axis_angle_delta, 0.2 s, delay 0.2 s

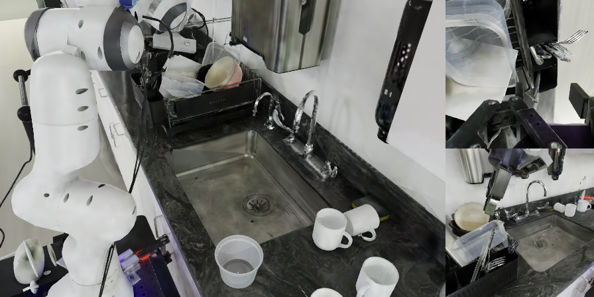R 378 603 296, -13 49 -86, -96 17 24, 51. Camera 34 -601 809, 36 72 -59, 90 -44 1

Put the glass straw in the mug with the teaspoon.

position: -0.4 1.5 -3.4; rotation: 0.49 -0.69 -0.53 0.8; gripper: 2.2
